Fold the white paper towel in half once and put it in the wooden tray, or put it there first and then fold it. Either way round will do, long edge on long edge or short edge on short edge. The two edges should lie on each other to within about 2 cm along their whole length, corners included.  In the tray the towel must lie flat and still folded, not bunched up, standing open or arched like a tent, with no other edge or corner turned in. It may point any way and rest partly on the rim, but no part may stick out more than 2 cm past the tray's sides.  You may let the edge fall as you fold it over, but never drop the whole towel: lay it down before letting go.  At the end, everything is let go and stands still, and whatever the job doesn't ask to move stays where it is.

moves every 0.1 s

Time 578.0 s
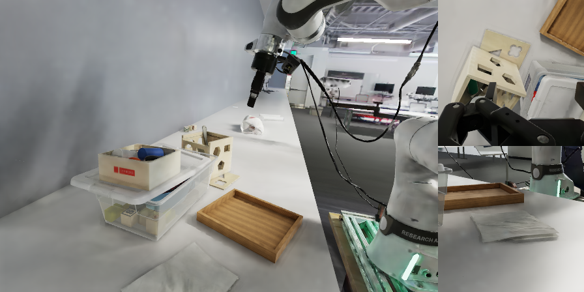C517 R525525436478597488486485402088e639447377

R497503488500502499460
R494505477500504498460
R491508463501507497460
R490508455501508497465
R490508452502509497475
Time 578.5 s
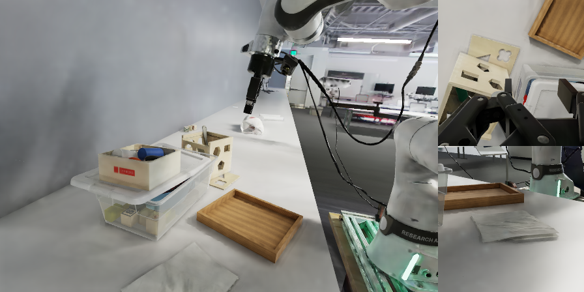C517 R522528427481597488481485403056e638447376

R494505467502507499484
R495505469503507499494
R495505468503508499500
R494507462503509498500
R495505470503507499500
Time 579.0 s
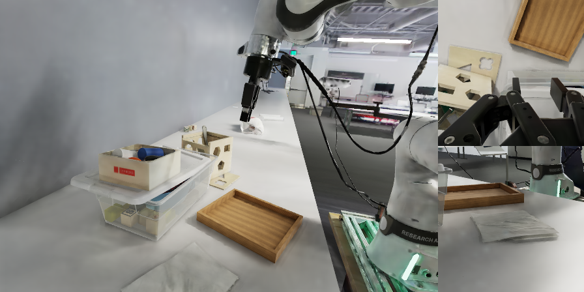C517 R519531411485598490472486405040e639447373

R494506469504508499500
R494506467504509499500
R492507461504509499500
R494505470503507500500
R494505470503507499500
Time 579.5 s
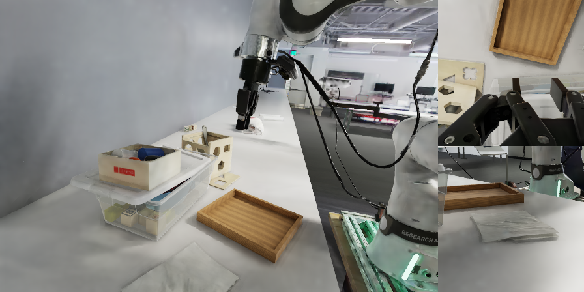C517 R516534397488599493463489408040e638447371

R494506468503508499500
R491508462503509498500
R492507471503507499500
R491508469502507499500
R489509468502508498500
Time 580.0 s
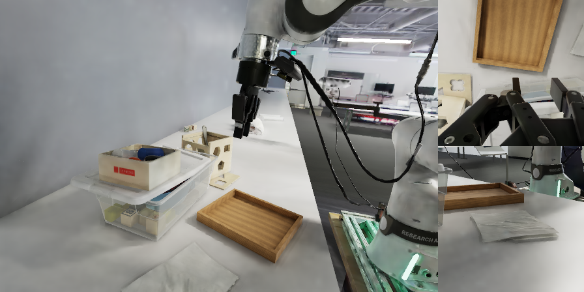C517 R515536386491599495456491410040e638447369

R487510462502509498500
R488507470502507499500
R486507468502507499500
R485506466501508498500
R483506460501509498500
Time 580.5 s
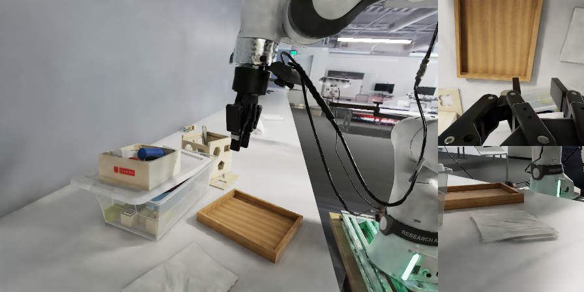C517 R513539373494600497449495414040e634447368

R485504469501507498500
R484508468501508498500
R484511467501509497500
R483514461501510497500
R485511470501507498500
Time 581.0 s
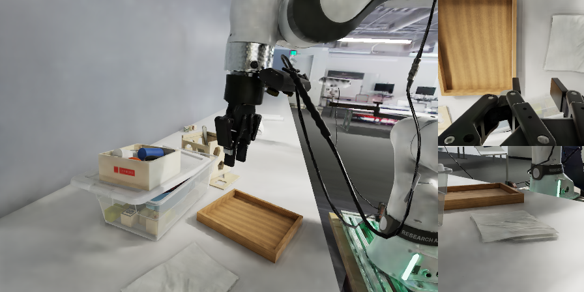C517 R510544358498600498440498420040e627446368

R485517473501506498500
R485524475502505499500
R485530473502505499500
R486538475502504499500
R487542478501503500500
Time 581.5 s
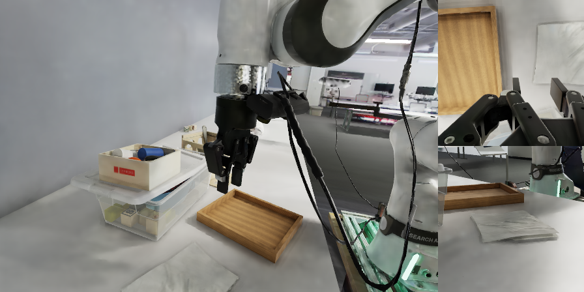C517 R507554348501600499436500423040e618447368

R488545483
R491533490
R494534492
R495533493
R496533494
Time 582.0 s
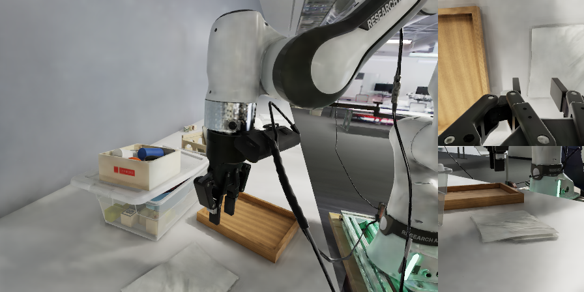C517 R505568344501600499435500424040e609448368

R497531494
R497524495
R497520496
R497516496
R498514496
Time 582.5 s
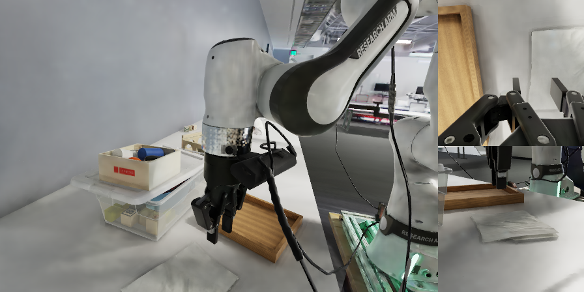C517 R505576343502600499435500424040e603450369

R498512496
R498511497
R498511497
R498511497
R498510497
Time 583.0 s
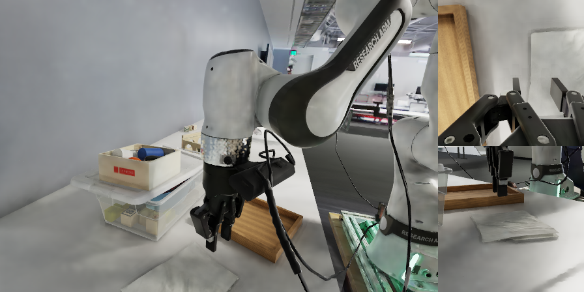C517 R504580342502600499435500424040e600450369

R499507498
R499504498
R499501499
hold
hold
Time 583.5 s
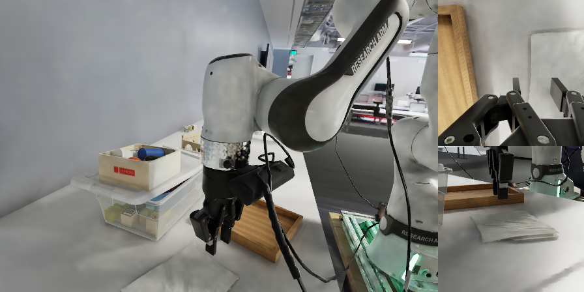C517 R504582342502600499435500424040e599451369

hold
hold
hold
hold
hold
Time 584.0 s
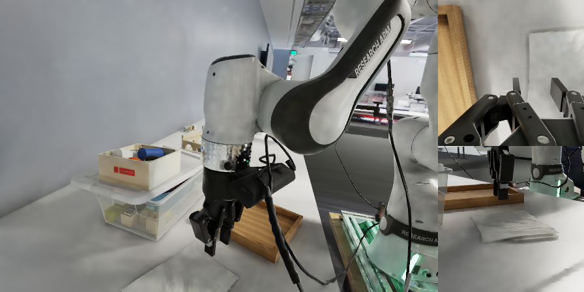C517 R504582341500600500435500424040e599451369

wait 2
R498506501
R496512502
R496514502500499500500
R496517501
R496517501
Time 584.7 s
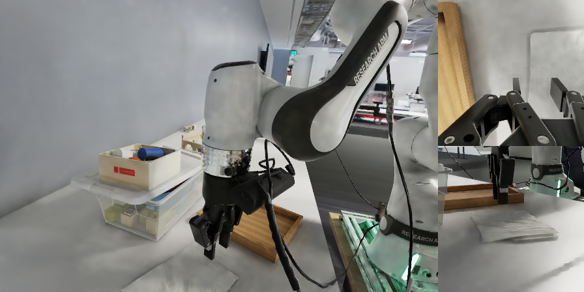C517 R504585341499600500435500424040e598451369

R496516501
R496515502
R496514502
R496514502
R497513502
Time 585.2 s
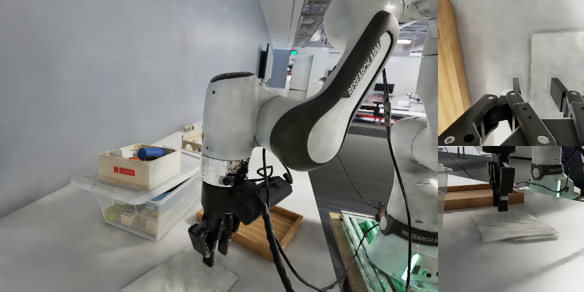C517 R503589341500600500435500424040e595453370

R497510502
R497507502
R497505502500500499460
R497504502500500499460
R497503502500500499463
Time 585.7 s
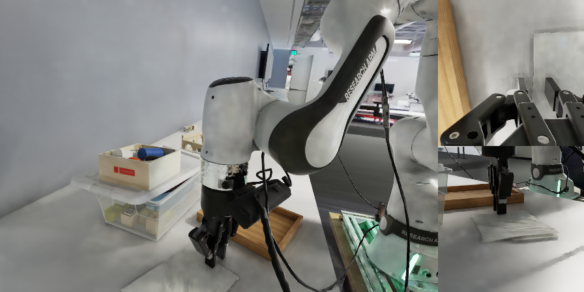C517 R503590342500600500435500424027e593453370

R497502500500500500473
R498503500500500499483
R498503499500500499492
R498502499500500499492
R499502499500500499492
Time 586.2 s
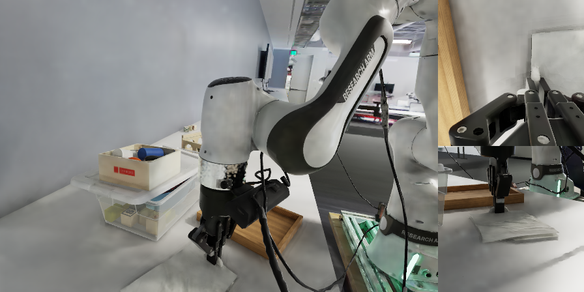C517 R503590342499600500435500424008e593453370

R500502500
R500502500
R501502500
R501502500
R501502500
R501502500
R501502500
R501502500
R501502500
R501502500
R501502500
R501502500
R502488501
R503474503
R505451506500499499492
R509429508
R512413509
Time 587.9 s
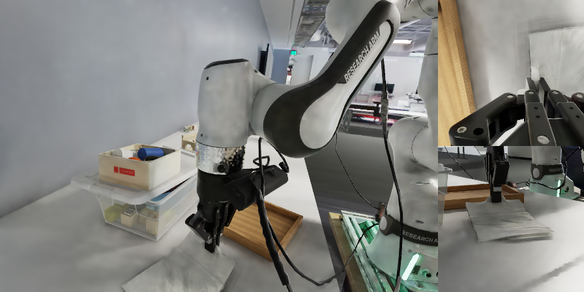C517 R501584343500600500435500424008e596452369

R513430507
R516430507499497500492
R520431511499497499492
R522425515498497498492
R528425524498497498492
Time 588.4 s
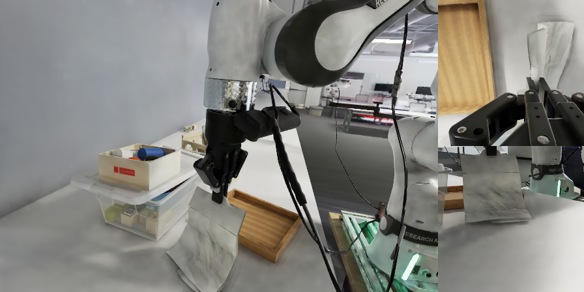C517 R503555348499600502436501423008e614447368

R533428532498497499492
R538445535498497499492
R540461536498497499492
R540474534498497499492
R541486535497497499492
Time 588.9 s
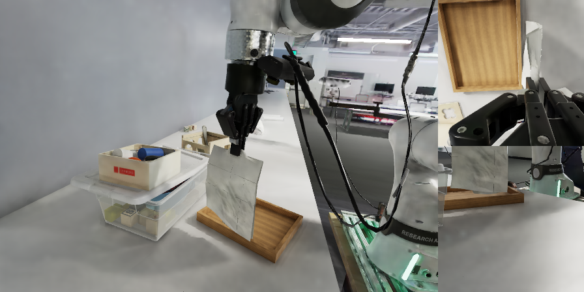C517 R512538362499600502437501423008e630446369

R542492535497497499492
R543495535497497499492
R543497535498497500492
R543497535498497500492
R543497534498497500492
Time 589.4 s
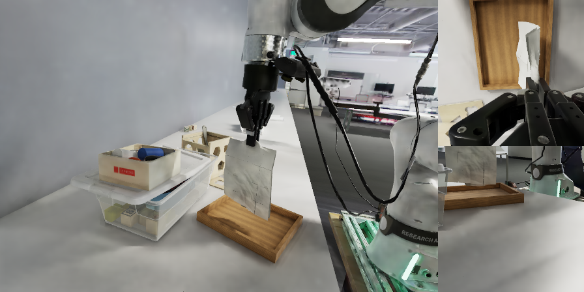C517 R522537377500600501438501422008e640447369

R543499536499497500492
R543501537500496500492
R535501526500497500492
R526510514500497500492
R519519505
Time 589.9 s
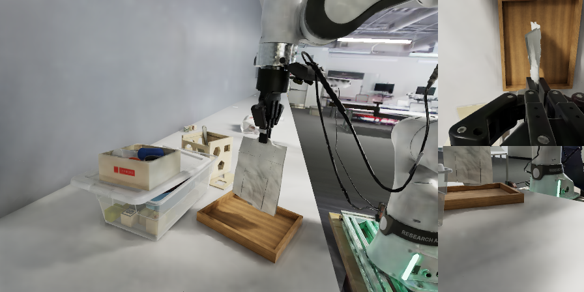C517 R531539388501600499438500421008e646449368

R509526494501497500492
R499530487501497501492
R490529479501497501492
R484528471
R481530468
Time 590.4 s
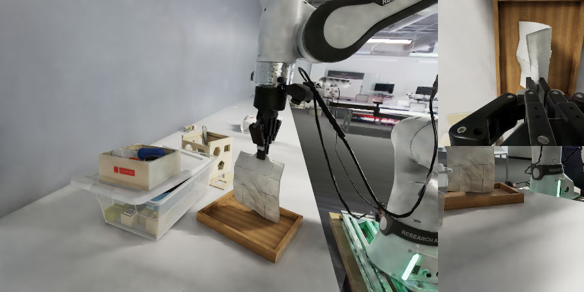C517 R530548385501600501440502420008e644448368

R482532468
R488525477
R492525482
R494523486498501501492
R496522486498501502492
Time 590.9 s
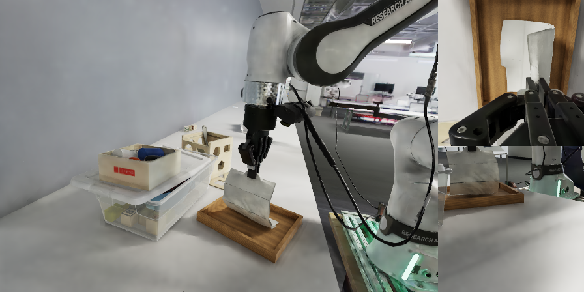C517 R524559377501600502441502419008e633447369

R498518487
R499515488
R500513490
R501511490
R501510491
